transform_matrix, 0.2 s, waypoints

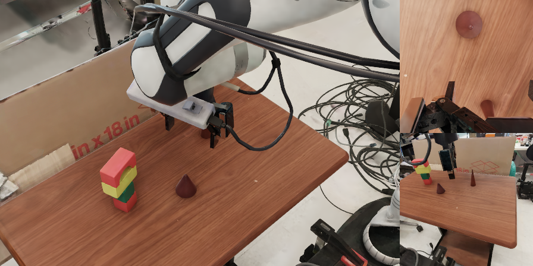R 613 -32 70, 2 0 -100, 92 39 2, 88. Camera 116 355 730, 54 -44 -72, -63 -77 0
matrix: -0.392 0.920 0.023 0.613 0.920 0.392 -0.004 -0.032 -0.012 0.020 -1.000 0.070; gripper: 0.088

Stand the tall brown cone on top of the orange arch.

matrix: -0.409 0.912 -0.003 0.627 0.912 0.409 -0.005 -0.064 -0.003 -0.004 -1.000 0.078
